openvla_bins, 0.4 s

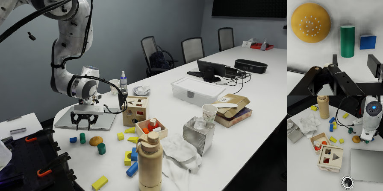R -328 178 964, -24 90 36, -92 -9 -38, 55. Camera 646, -1 -90 -44

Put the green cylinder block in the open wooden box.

128 128 128 128 128 128 160
